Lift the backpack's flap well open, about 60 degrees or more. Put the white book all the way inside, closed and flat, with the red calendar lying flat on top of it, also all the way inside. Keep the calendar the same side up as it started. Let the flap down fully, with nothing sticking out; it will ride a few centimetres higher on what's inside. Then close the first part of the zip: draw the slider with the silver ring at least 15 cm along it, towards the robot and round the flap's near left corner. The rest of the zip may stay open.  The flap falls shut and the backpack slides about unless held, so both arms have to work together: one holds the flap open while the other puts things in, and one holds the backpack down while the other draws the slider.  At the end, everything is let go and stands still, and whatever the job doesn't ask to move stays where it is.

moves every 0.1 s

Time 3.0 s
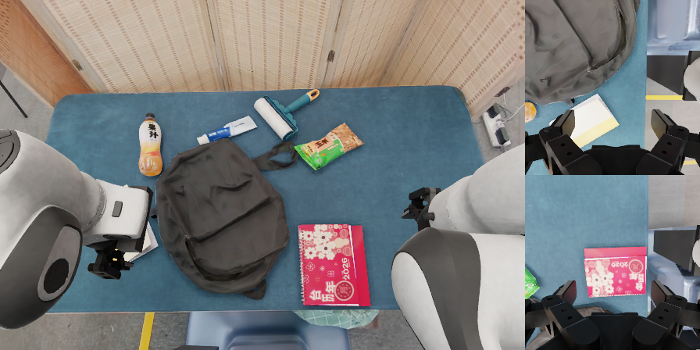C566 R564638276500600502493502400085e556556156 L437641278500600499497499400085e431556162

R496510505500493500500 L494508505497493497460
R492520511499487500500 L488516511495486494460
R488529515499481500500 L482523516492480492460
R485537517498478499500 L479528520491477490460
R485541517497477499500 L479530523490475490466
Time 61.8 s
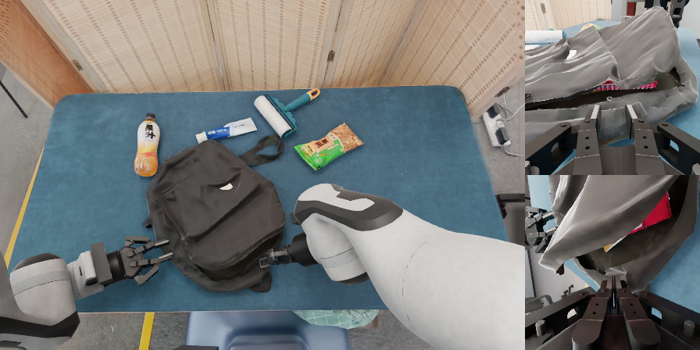C566 R497697275427567487566574509001e554554225 L433703285585535539542500409028e409566244

R492497489502503500499
R493497489502503500499
R495497490502503500499
R498497490501503500499
R500496491
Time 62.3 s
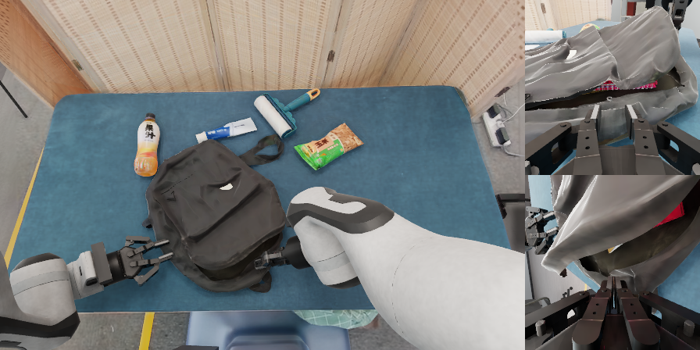C566 R494697274427567488566574510001e553554224 L433703285585535539542500409028e409566244

R501496491
R502496491
R502496491
R502496492
R502496494
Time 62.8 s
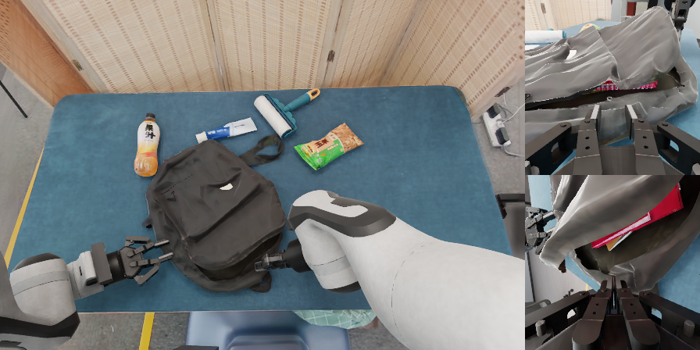C566 R494697273427567490567574508001e553554223 L433703285585535539542500409028e409566244

R501496497
R500496499
R499498500
R498499500
R498500500
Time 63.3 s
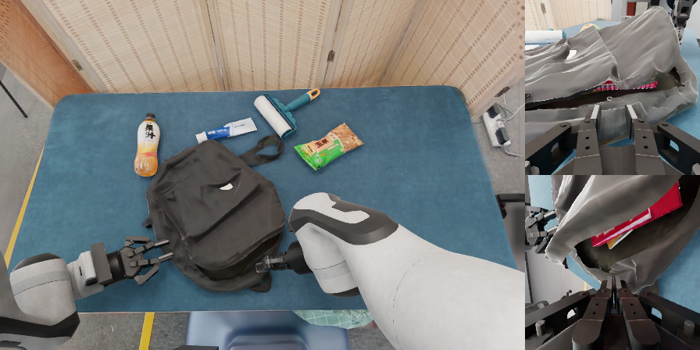C566 R495696272427568491567574509001e552553221 L433703285585535539542500409028e409566244

R498500500
R498500500
hold
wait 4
R502509504499499500499 L507504503
R504516507499498500499 L515508506500499500500
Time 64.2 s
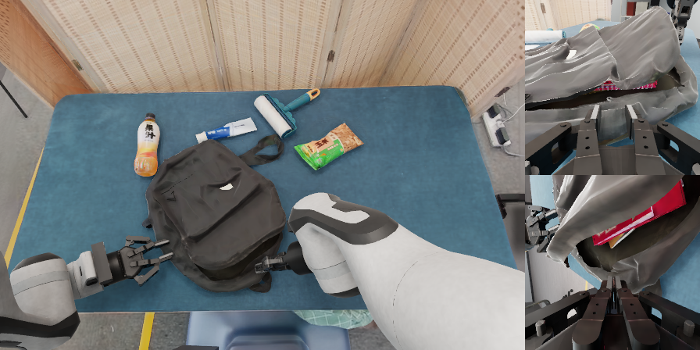C566 R494696272427567490567574509001e552553221 L433703286585535539542500409028e410566244

R504520508 L522511509500498500500
R505522508 L528514511
R505522508 L528515511
R505520507502497499499 L526514511
R505516506502497499499 L517512507
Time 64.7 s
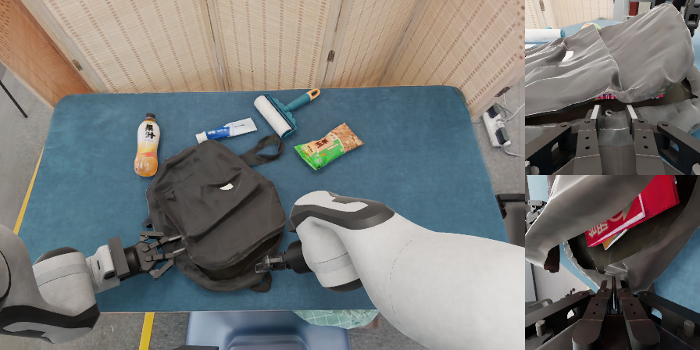C566 R494700272426566489565575508001e554555227 L442706289584536540543498410028e413567246

R504513506502498498499 L510509505
R504512505502498498499 L506507503502499500472
R504512505501498498499 L503507503502499501472
R504512505501498498499 L502507502502499501475
R504512505501498498499 L503507502502499501484
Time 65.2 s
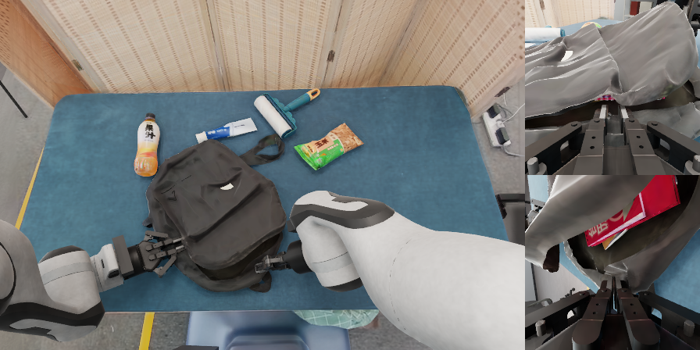C566 R494700272426566489565575508001e554555227 L443706290584536541544498410013e413567247

R504512505501498498499 L503506501502500501487
R504511505 L503506501502500500487
R504510505 L502505501501500500487
R504510505 L502505501
R504510505 L502504501
R504510505 L502504501
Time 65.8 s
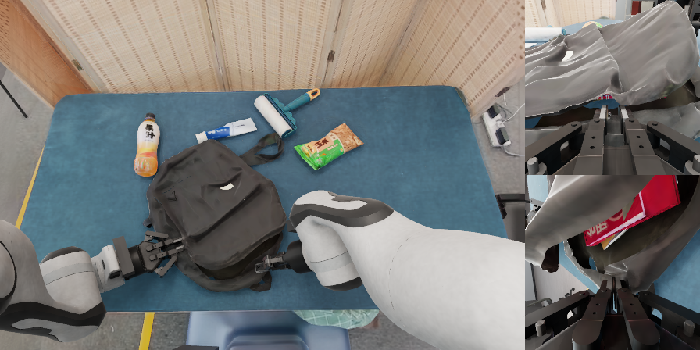C566 R494701272426566489565575508001e554556228 L443707290584536541545499411013e413567247

R504510505 L502504501
R504509505 L502504501
R504509505 L502504501
R504509505 L505504496
R504509505 L508504490502501499490
R504509505 L513503483
R505509505 L517502476502501498490
R505509505 L521501470502501497490
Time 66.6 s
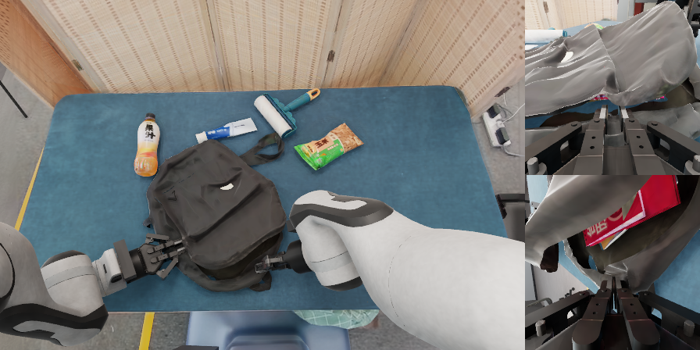C566 R494701272426566489565575508001e554556228 L444706288583534544547500412013e413567247

R505509505 L524500465501502497490
R505509505 L527500463501503497490
R504509505 L529500463501503498490
R505509505 L532500464500504498490
R505509505 L534500464500504498490
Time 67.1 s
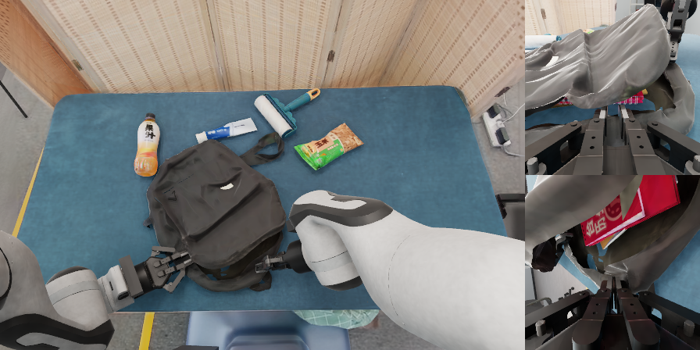C566 R494701272426566488565575509001e554556229 L450706280583531546548500412013e412567247

R504508505 L536499468500504498490
R504507505 L536499471501504498490
R504507505 L536498475501503498490
R504507505 L536499479501503498490
R504507505 L536499483501503498490
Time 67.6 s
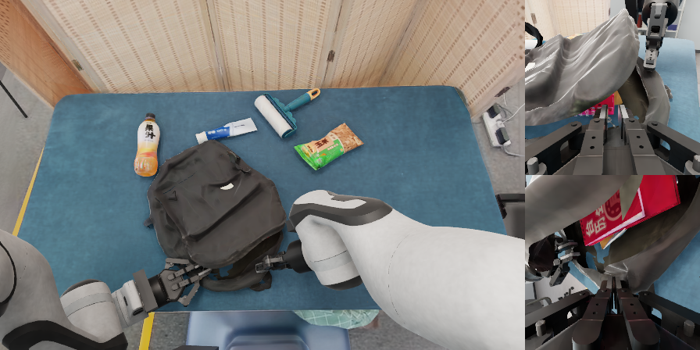C566 R495701272426566488566575509001e554556229 L460705273584528547549500413013e414567247

R504507505 L537499485500504499490
R504507505 L538500488500504499490
R504507505 L537500491500504500490
R504507505 L529500494501504500490
R504507505 L525501496501503500490
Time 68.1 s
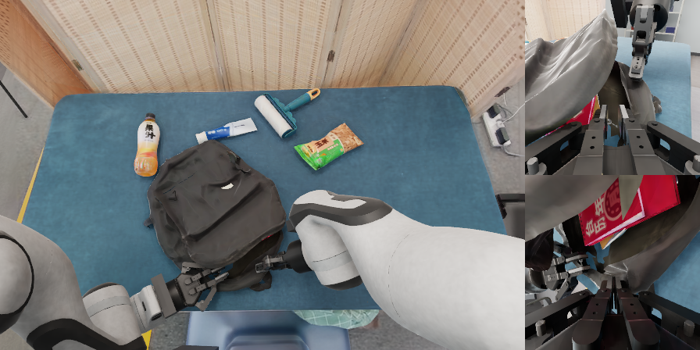C566 R495701272426566488565575509001e554556229 L471704271585527546548499412013e418567249

R504507505 L521501497501503500490
R504507505 L519501498
R504507505 L517501498
R504507505 L514501498
R504507505 L513501498
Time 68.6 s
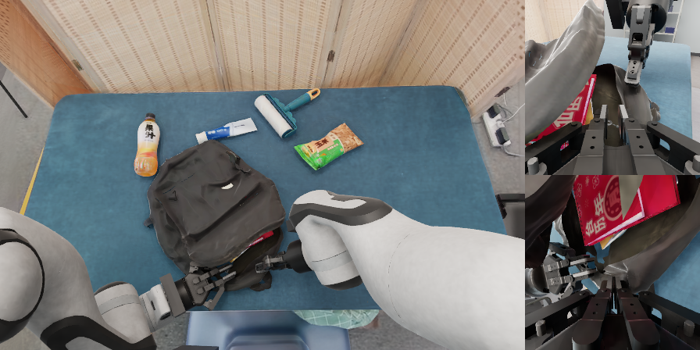C566 R494701272426566488565575509001e554556229 L476704271585527546548499412012e420567250

R504507505 L514501499
R504507505 L515501499
R504506505 L516501499500503501490
R504506505 L513502499500503501490
R504507505 L511502498501503501490
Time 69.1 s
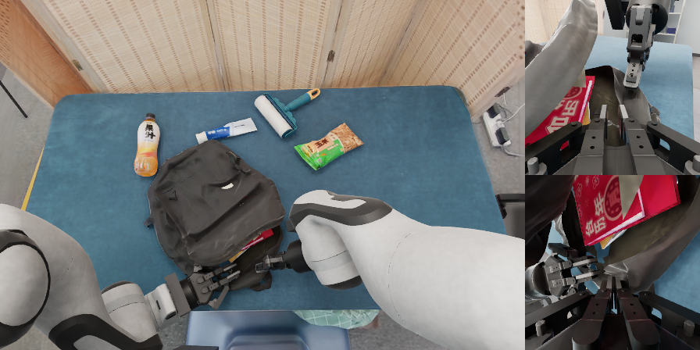C566 R494701272426566488565575509001e554556229 L478704272584527547549499413012e422567250

R504507505 L508502498501504501490
R504506505 L506502497501504501490
R504506505 L506502497501504501490
R504506505 L506502497501504501490
R504506505 L506502497500504501490
R504506505 L506502497500504501490
R504506505 L506502497500504501490
R504506505 L506502497500504501490
R504506505 L506502497500504501490
R504506505 L506502497500504501490
R504506505 L506502497500504501490
R504506505 L505502497500503501490
R504506505 L505502497500503501490
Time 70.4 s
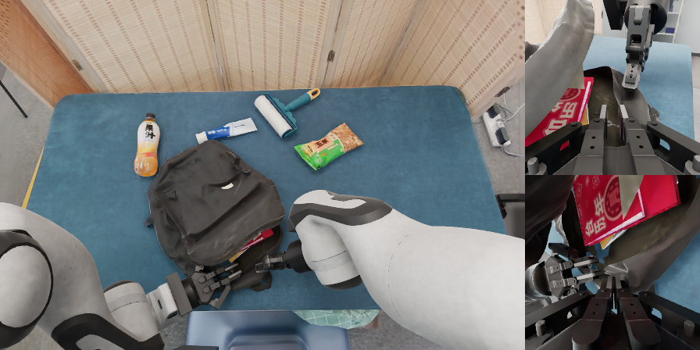C566 R494701272426566488565575509001e554556229 L479704272585527546548499412012e423567250

R504506505 L504502497
R504506504 L503502497
R504506504 L503502497
R504506504 L502502497
R504506504 L502502497500502501514
R504506504 L502502497500502501511
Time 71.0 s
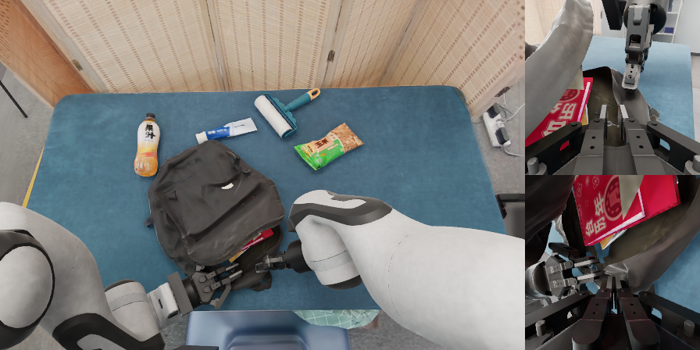C566 R494701272426566488565575509001e554556229 L480704271585527545547500412016e423567250

R504506504 L502502497500502500511
R504506504
R504506504
R504507504 L498499501
R504507504 L498499501
R504507504 L498499501
R504506504 L498499501
R504506504 L498499501
R504506504 L498499501
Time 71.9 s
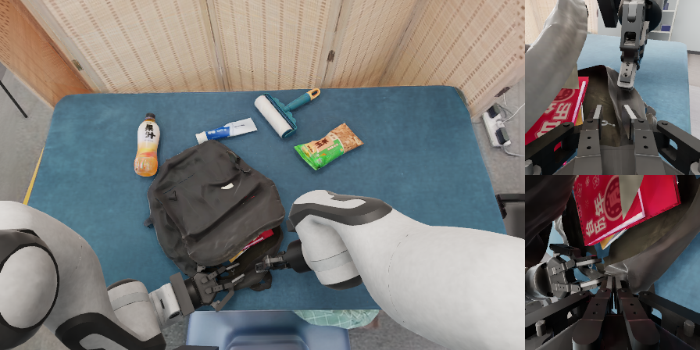C566 R494701273426566488565575509001e554556229 L481705271586527544545500411024e424568250

R504506504 L498499501
R504506504 L498499501
R504503504 L492495497
R504499504 L486492494
R506488505 L479485490
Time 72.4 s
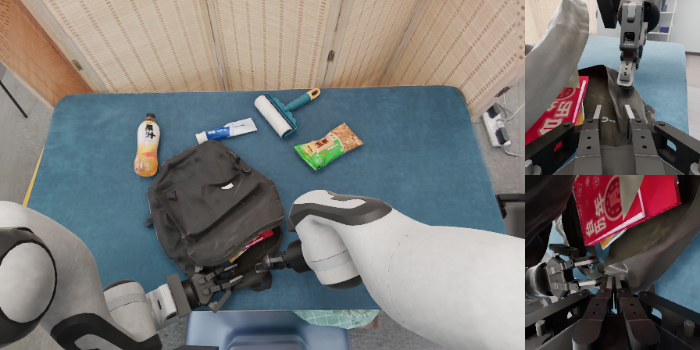C566 R494701273426566488565575510001e554556228 L479705270586527543545500410024e422567250

R507477505 L473478488
R511464507501500499524 L468471485500498500506
R516453507501501499524 L464466482500498500506
R522446507501502499540 L460469484499498501525
R525447504501502499540 L460473488499498501520
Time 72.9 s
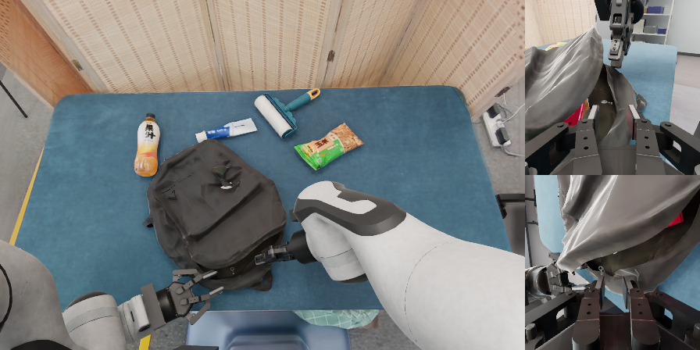C566 R497691277426566488565575511026e554553220 L466699264587526542544500410037e417563242

R524452498500501498540 L463479492499498501517
R518464492499500498540 L474485496499498501509
R514473489498500499540 L480487500499498501535
R511480488498500499537 L485488502499499501535
R510484488498500499528 L486488504499499501533
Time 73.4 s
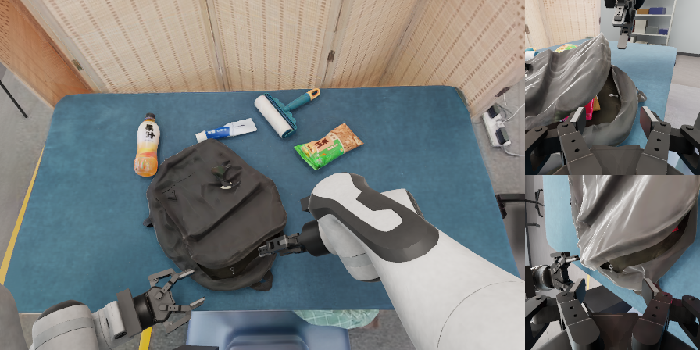C566 R502682279426567489566574512069e553549209 L456696262586526543545500411065e413560235

R510486489498500499520 L486488506499499501524
R509487490498500499511 L487489506499499501515
R508487490 L488489506499499501506
R508487490 L489490506
R507487490 L489490506
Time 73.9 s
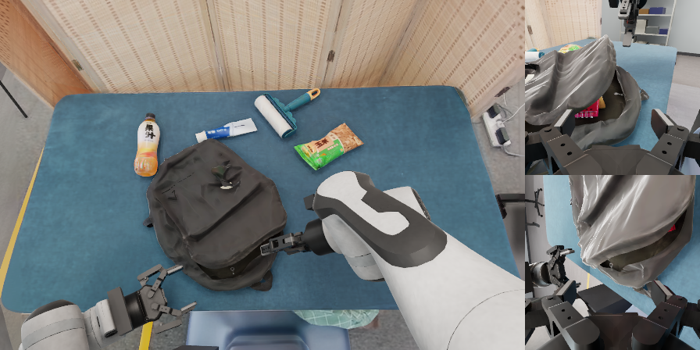C566 R503680279427567489566574511085e553549208 L452694263586526543545500411085e412558233

R507487491 L490490506
R506488490 L493491505
R506489490 L495491504
R505490490 L497492504
R505491490 L498492504
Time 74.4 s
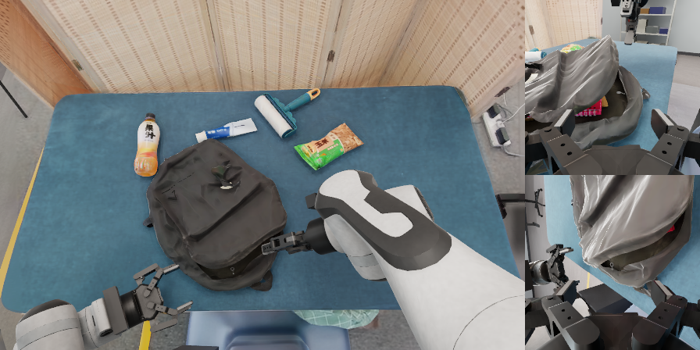C566 R504679280427567489566574511085e552549206 L450694263586527543545500411085e412558231

R504491489 L499492504
R504492489 L499492504
R504492491 L499493503
R504494494 L500495501
R502496497 L501497499
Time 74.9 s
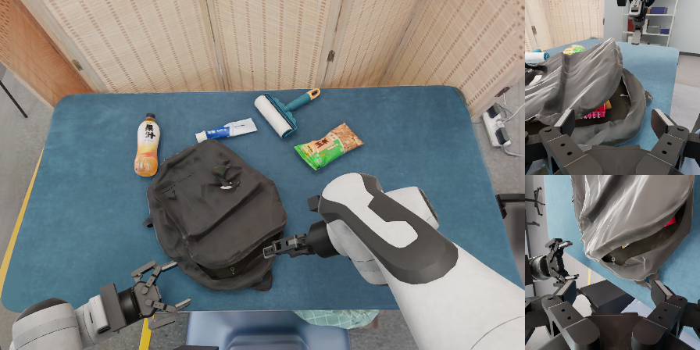C566 R505677277427567488566574510085e552548203 L450692265586527544546500411085e413557229

R501498499 L502499498
L502500498
R499502501 L501501498
R499502501
R499502501
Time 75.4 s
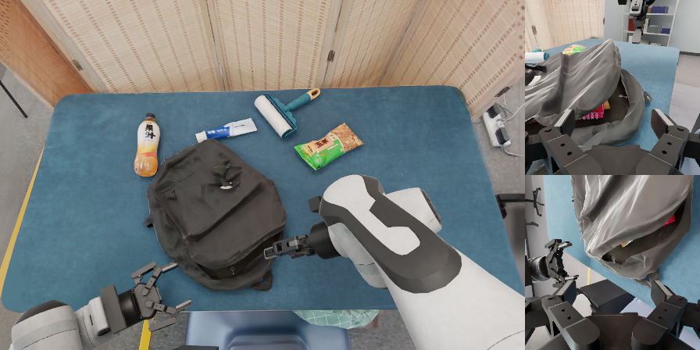C566 R505676277427568488567574510085e551548201 L450692264585527544546500411085e414556228

R499502501
R499502501
R499502501
R499502501
R499502501
R499502502
R499501502
R499500502
R499500503
R499499503
R499499503
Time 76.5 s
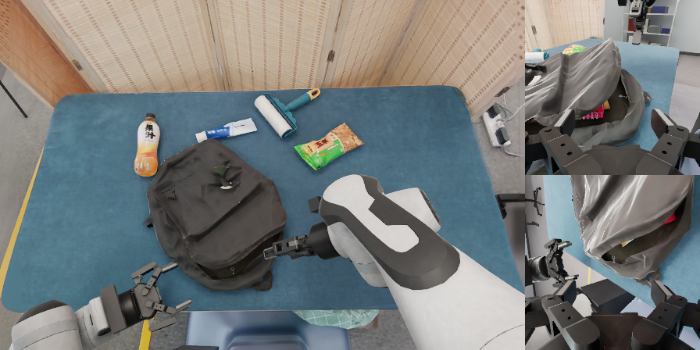C566 R505677277427567488567574510085e552548202 L450692264585527544546500411085e413556228

R500500502
hold
hold
hold
hold
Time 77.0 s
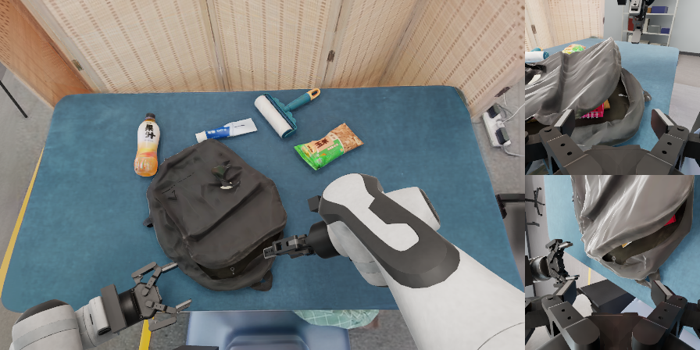C566 R505677277427567488566574510085e552548202 L450692264586527544546499411085e413556228

hold
hold
hold
hold
hold
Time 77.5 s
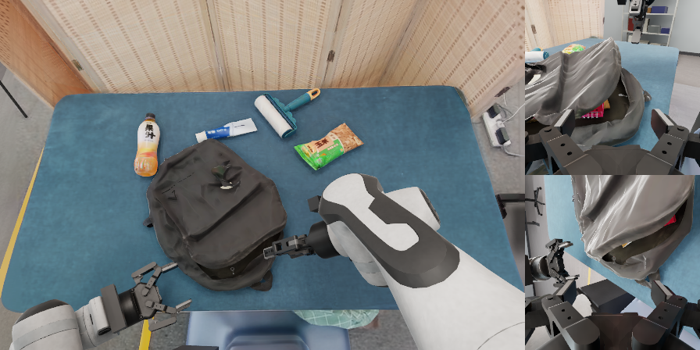C566 R505677277427567488566574510085e552548202 L450692264586527544546499411085e413556228

hold
hold
hold
hold
hold
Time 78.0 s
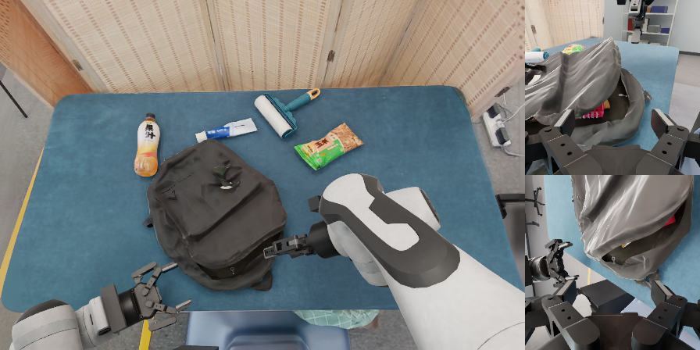C566 R505677277427567488567574510085e552548202 L450692264586527544546500411085e413556228

done
